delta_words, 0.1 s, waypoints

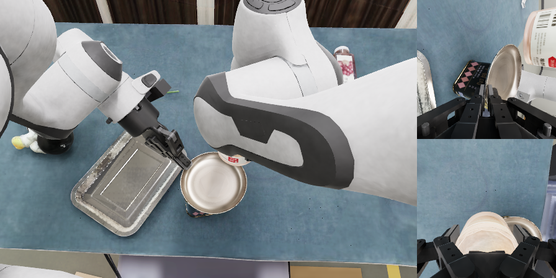R 79 616 350, 2 100 -1, -1 -1 -100, 78. L -57 689 334, 65 61 -45, 51 -79 -34, 4. Camera 811, 0 87 49, 100 0 0

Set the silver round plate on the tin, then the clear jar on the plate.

R left 17 up 4 near 31 tipaway 1 cw 10 tipleft 1 close 40 L left 7 up 4 near 11 tipaway 1 cw 1 tipleft 1 close 4
